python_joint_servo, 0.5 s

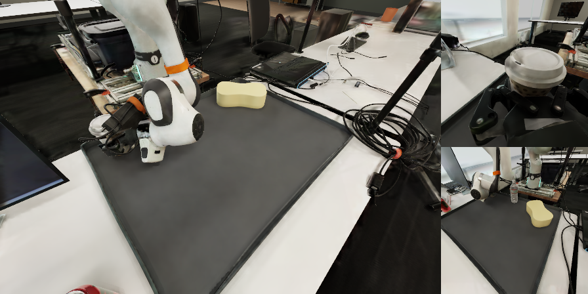R joints -23 47 4 -104 -52 90 -22, 342 -341 58, -78 -53 -33, -57 82 2, 88. Camera 910 -357 469, -51 46 -72, 67 74 1
arm.servo_j([-0.409, 0.827, 0.070, -1.811, -0.905, 1.578, -0.379])
arm.gripper.move(0.088)

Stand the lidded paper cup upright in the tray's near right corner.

arm.servo_j([-0.416, 0.831, 0.065, -1.812, -0.915, 1.604, -0.356])
arm.gripper.move(0.089)
